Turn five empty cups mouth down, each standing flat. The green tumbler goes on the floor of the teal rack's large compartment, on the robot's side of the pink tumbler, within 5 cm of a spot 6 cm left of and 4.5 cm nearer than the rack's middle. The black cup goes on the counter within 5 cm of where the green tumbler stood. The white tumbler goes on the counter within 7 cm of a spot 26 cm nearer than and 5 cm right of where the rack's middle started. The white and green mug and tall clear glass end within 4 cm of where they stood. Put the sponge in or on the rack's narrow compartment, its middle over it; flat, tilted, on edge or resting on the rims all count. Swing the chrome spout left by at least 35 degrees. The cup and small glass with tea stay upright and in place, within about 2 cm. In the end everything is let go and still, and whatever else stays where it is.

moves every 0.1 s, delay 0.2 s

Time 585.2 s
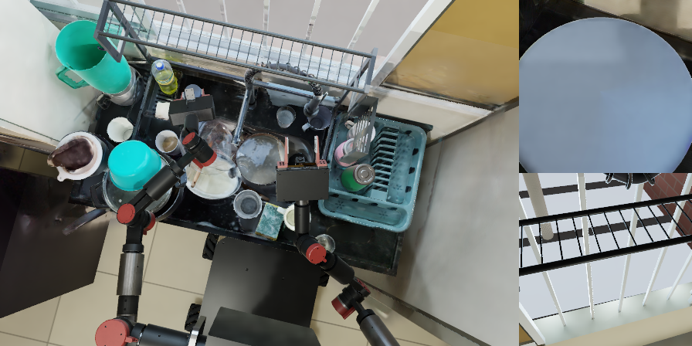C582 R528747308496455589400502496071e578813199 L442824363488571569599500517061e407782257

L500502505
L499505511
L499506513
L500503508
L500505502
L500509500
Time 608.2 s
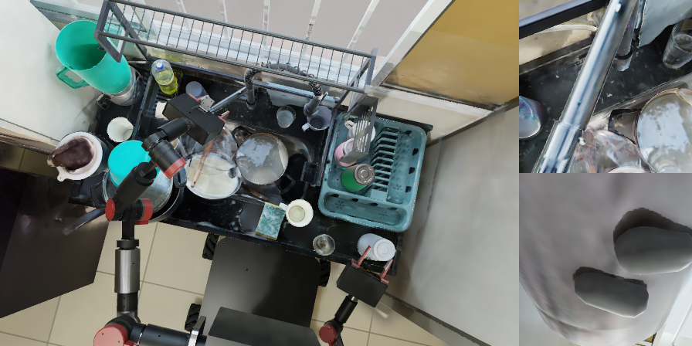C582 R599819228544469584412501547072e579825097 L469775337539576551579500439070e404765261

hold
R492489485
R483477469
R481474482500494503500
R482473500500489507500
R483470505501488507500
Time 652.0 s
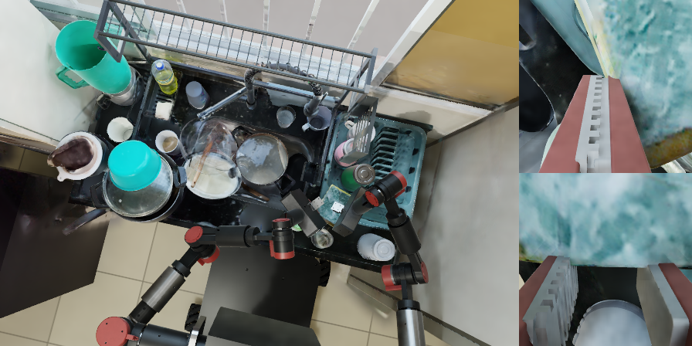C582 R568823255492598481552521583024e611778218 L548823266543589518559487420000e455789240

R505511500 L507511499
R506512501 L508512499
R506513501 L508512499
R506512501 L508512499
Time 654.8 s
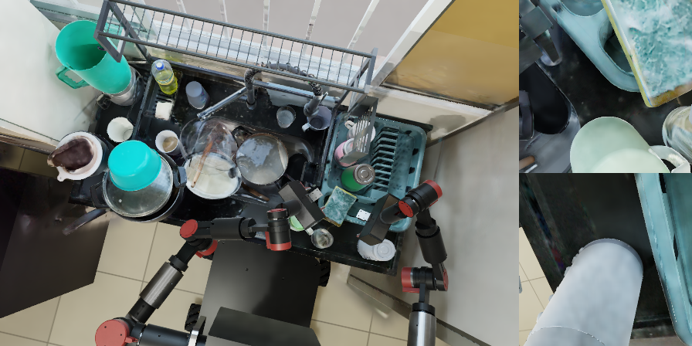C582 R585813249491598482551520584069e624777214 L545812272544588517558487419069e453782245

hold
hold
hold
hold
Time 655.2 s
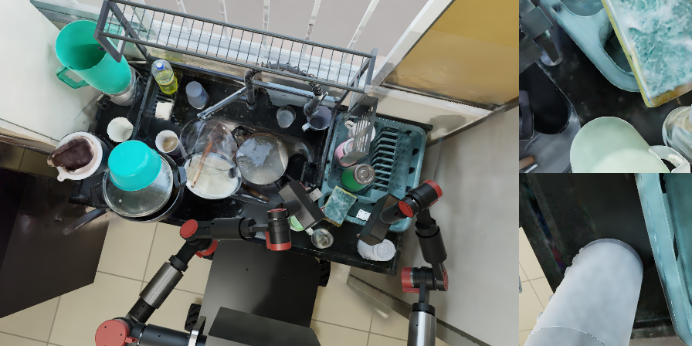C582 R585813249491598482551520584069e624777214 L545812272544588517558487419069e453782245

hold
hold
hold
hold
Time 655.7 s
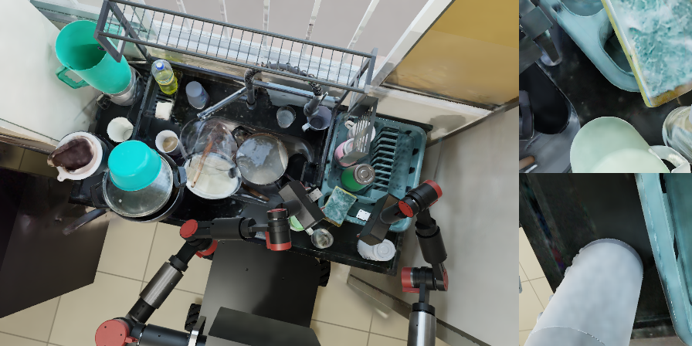C582 R585813249491598482551520584069e624777214 L545812272544588518558487419069e453782245

done
